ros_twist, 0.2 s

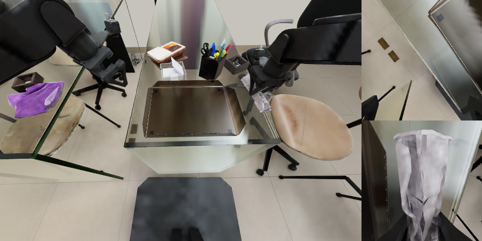R 533 -249 65, 1 1 -100, 13 -99 -1, 30. L 527 233 143, 20 -14 -97, -58 -82 0, 99. Base. Camera 222 24 396, 50 0 -86, 0 -100 0

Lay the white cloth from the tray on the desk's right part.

right_twist: {linear: {x: -0.010, y: -0.009, z: -0.068}, angular: {x: 0.01, y: 0.04, z: -0.13}}
right_gripper: {position: 0.000}
left_twist: {linear: {x: 0.000, y: 0.000, z: 0.000}, angular: {x: 0.00, y: 0.00, z: 0.00}}
left_gripper: {position: 0.099}
cmd_vel: {linear: {x: 0.000, y: 0.000}, angular: {z: 0.00}}
